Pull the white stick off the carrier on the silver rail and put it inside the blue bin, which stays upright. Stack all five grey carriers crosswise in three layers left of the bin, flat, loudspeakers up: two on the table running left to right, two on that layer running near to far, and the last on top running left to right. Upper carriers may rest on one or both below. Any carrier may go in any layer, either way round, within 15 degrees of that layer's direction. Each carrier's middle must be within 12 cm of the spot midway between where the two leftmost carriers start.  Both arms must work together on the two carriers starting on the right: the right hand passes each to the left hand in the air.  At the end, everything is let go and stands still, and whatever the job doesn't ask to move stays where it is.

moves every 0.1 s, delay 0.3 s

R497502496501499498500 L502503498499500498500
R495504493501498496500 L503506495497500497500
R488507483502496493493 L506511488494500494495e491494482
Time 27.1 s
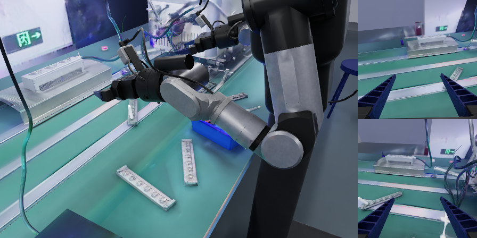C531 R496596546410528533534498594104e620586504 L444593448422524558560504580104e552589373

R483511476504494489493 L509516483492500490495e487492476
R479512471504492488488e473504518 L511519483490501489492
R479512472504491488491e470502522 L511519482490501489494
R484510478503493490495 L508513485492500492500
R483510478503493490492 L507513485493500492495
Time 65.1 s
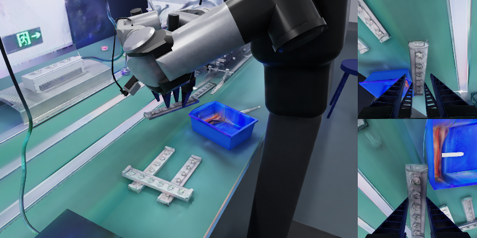C531 R498630486500600500560500420039e550555532 L482624475517598512440500580057e483556402

R501500501 L499499501
L499499501
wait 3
L499508501
L499516501
L501517499
L501513498
L501509499
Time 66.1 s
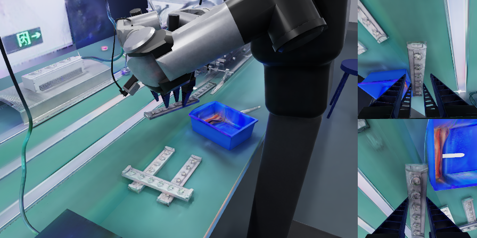C531 R498631487500600500559500420039e550555533 L481625476516598513440499580057e483556402

L502509498
L502507498
L501507498
L501505499499500499490
R500501500 L502504499499500499490
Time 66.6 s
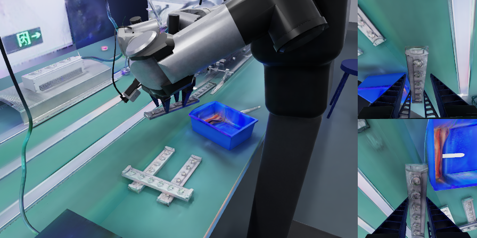C531 R498631487500600500559500420039e550555533 L481630476516598513440499580057e484558403

L501502499500500499460
L501501499500501500460
L500501499500500500462
L500501499500500500461
R500500499500499500522 L500501499500500500461
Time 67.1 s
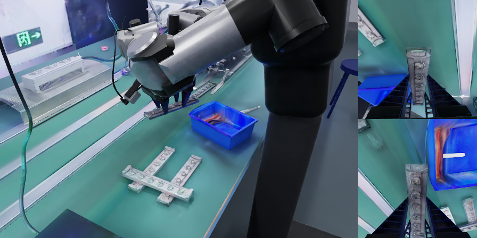C531 R498631487499600500559501419039e550555533 L482631476517598513440500580039e485559403

R500500499500499500522
R500500500500500500518
hold
R501496502 L497500497
R503492503 L493500495
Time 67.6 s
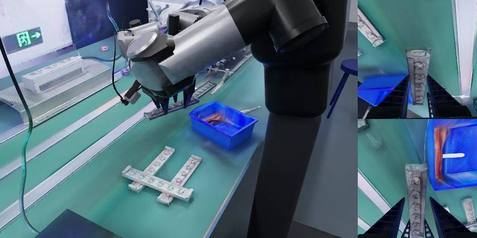C531 R498631487500600500560500420058e550555533 L482632476517598513440500580039e485559403

R508484507 L486500490
R512479511 L479499486
R518483517 L481498484500501500490
R524488521e520487525 L488498486500504500490
R521494516e517488520 L494498490500503500490
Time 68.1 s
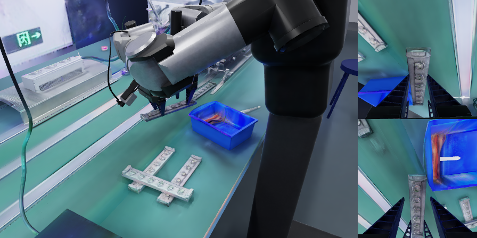C531 R500627489500600500560500420059e552553536 L478632473517598512441500580039e484558401

R517500519500497500500 L498499490500506500490
R517505526500496500500 L503499489500511501490
R518507529 L504499489499511501490
R514508528500497500500 L506500488499511500490
R510510531500495500500 L506499488499512500490
